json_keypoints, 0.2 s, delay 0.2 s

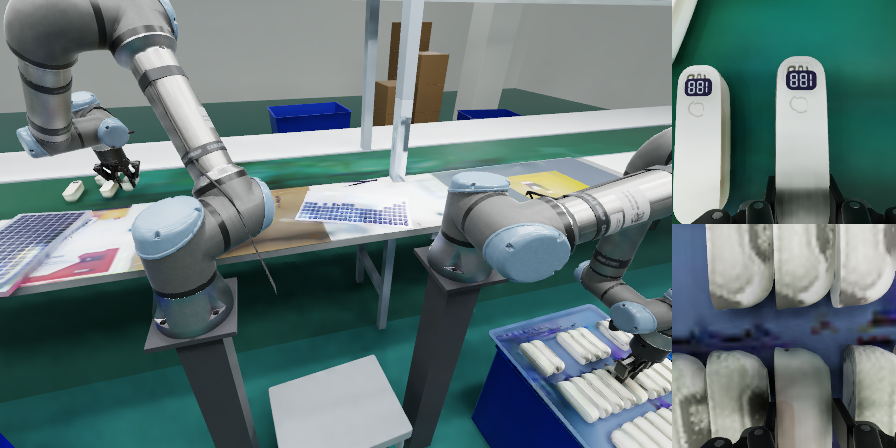R -192 -823 -366, 0 1 -100, 3 -100 -1, 41. L 653 595 38, 30 0 -95, 0 -100 0, 34. Camera -525 142 511, 82 -21 -53, -25 -97 0
{"right": {"points": [-191.4, -823.3, -245.9, -192.5, -791.9, -365.7, -190.7, -853.2, -366.1]}, "left": {"points": [616.9, 595.1, 152.3, 653.4, 568.0, 37.9, 653.5, 622.3, 38.0]}}

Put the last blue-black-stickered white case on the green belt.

{"right": {"points": [-191.3, -824.0, -257.4, -192.5, -792.9, -377.3, -190.7, -854.1, -377.5]}, "left": {"points": [617.0, 594.2, 142.8, 653.2, 584.2, 28.4, 653.3, 604.2, 28.4]}}
